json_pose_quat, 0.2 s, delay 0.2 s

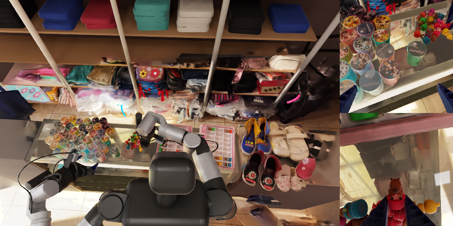R 398 148 17, 2 9 -100, -97 25 1, 22. L 238 418 168, 74 -31 -59, -38 -92 1, 103. Camera -134 -30 1221, 54 2 -84, 1 -100 -1
{"right": {"position": [0.398, 0.148, 0.017], "rotation": [0.033, -0.613, 0.789, 0.029], "gripper": 0.022}, "left": {"position": [0.238, 0.418, 0.168], "rotation": [0.093, 0.876, -0.171, 0.441], "gripper": 0.103}}

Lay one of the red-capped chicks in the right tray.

{"right": {"position": [0.398, 0.146, 0.037], "rotation": [0.033, -0.613, 0.789, 0.030], "gripper": 0.013}}
